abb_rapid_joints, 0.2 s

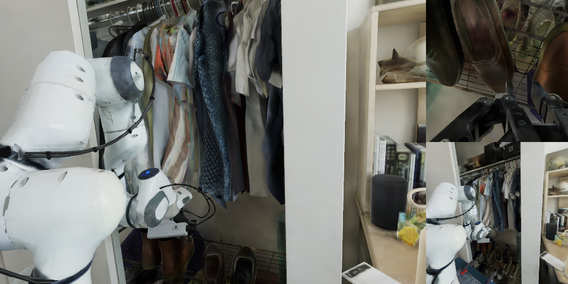R joints 35 39 -10 -138 18 201 -12, 535 171 -43, 45 2 -89, -33 93 -15, 27. Camera -150 -413 481, 83 53 -17, 53 -85 -7
MoveAbsJ [35.2,38.8,-10.0,-138.0,17.5,201.3,-11.6], vmax, fine, tool0;
g_MoveTo 27.2;

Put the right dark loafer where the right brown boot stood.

MoveAbsJ [25.4,39.8,-6.5,-138.2,8.6,205.0,-13.4], vmax, fine, tool0;
g_MoveTo 26.8;
